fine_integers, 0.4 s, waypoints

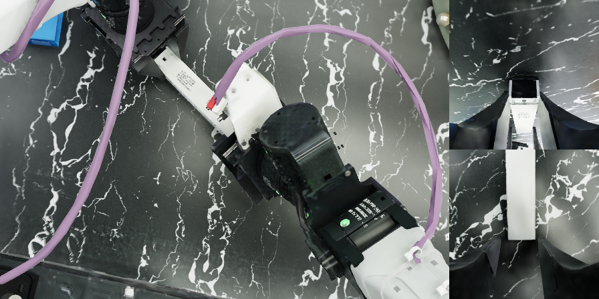R 251 -19 32, 38 57 -72, 83 -56 0, 44. L 338 114 21, -6 -10 -99, 84 -54 0, 28. Camera 143 -9 767, 13 3 -99, 22 -98 0
25073,-1892,3248,-23211,-12397,-9277,4377,33792,11369,2078,27021,14754,-1635,2841

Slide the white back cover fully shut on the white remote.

24381,-3037,3183,-23152,-12693,-9126,4399,33515,12016,593,27399,15000,-1579,2456
